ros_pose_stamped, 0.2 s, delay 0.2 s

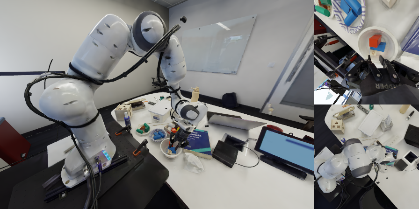R 357 -206 80, -46 25 -85, 44 -77 -46, 38. Camera -24 -436 631, 64 62 -45, 69 -73 -2
pose: {position: {x: 0.3570, y: -0.2061, z: 0.0803}, orientation: {x: -0.921, y: -0.277, z: 0.193, w: 0.194}}
gripper: {position: 0.0378}

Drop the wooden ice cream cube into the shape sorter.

pose: {position: {x: 0.3497, y: -0.1993, z: 0.0692}, orientation: {x: -0.924, y: -0.276, z: 0.193, w: 0.184}}
gripper: {position: 0.0384}
